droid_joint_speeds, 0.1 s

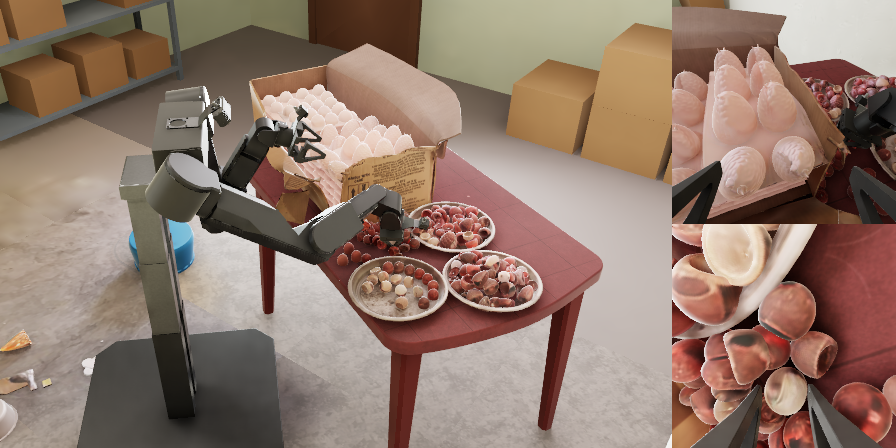R joints -54 -8 54 -47 -73 -53 57, 558 81 23, 15 32 -93, -24 -91 -35, 35. L joints 6 -8 6 142 9 2 -80, 360 240 264, 93 1 -37, 0 -100 -1, 99. Camera 172 -1542 1217, 11 82 -56, 99 -13 0

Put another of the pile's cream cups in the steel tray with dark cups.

[-0.02, 0.00, 0.00, 0.05, -0.01, 0.01, 0.03, 0.73, 0.00, 0.00, 0.00, 0.00, 0.00, 0.00, 0.00, 0.01]
